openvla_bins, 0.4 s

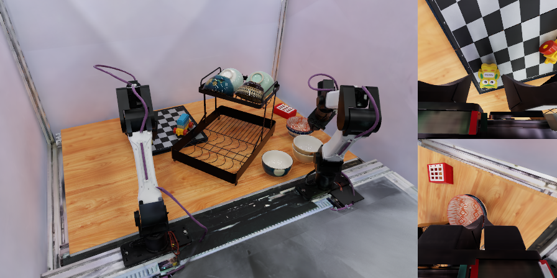R 442 -48 1262, 22 24 95, 70 63 -32, 4. L -271 -8 1250, -3 47 88, 100 -5 6, 78. Camera 775, 0 -81 -58

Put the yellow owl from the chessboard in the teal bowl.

128 128 128 128 128 128 0 128 128 128 128 127 127 231
